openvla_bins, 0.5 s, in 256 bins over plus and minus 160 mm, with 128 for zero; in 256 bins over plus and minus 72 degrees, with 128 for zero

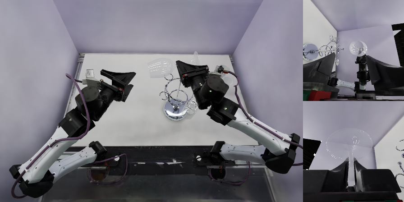R 116 -148 693, -22 -87 44, 14 42 90, 13. L -85 -79 681, 44 -74 50, 19 -47 -86, 86. Camera 957, 3 -51 -86

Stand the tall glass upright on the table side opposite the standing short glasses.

91 135 159 121 132 134 0 174 130 140 123 122 104 254
